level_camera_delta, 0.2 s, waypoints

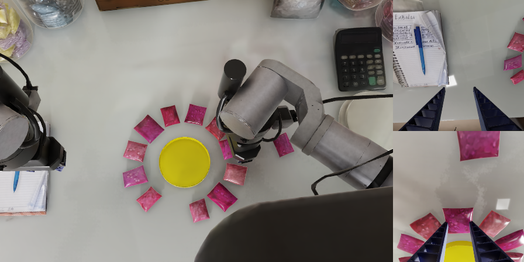R 80 901 232, 0 100 1, 28 1 -96, 37. L -292 797 162, 0 100 0, 100 0 2, 51. Camera 919, 0 96 28, 100 0 0

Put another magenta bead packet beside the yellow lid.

R500503497499500500512 L500500500500500500501
